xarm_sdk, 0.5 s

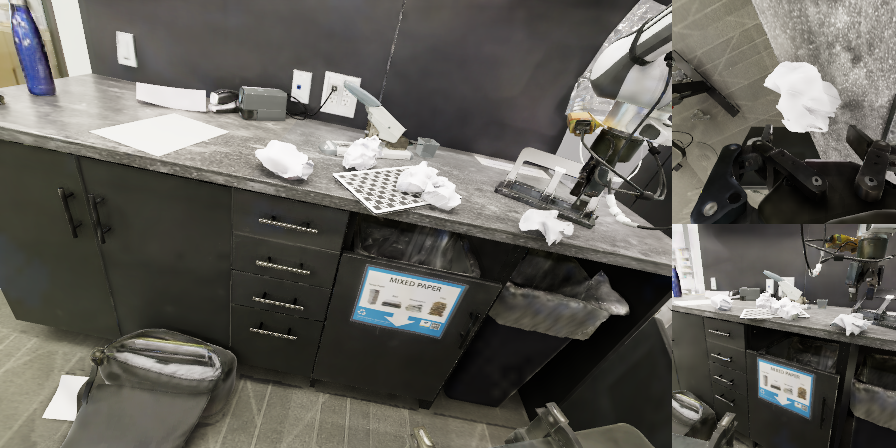R 571 -340 105, 4 3 -100, 76 -65 1, 88. Camera 32 367 358, 82 -24 -52, -18 -97 18
arm.set_servo_cartesian([571.1, -339.5, 105.0, 179.5, -2.6, 49.2])
arm.set_gripper_position(850)

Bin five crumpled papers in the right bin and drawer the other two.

arm.set_servo_cartesian([576.4, -333.6, 105.0, 180.5, -2.9, 50.0])
arm.set_gripper_position(848)
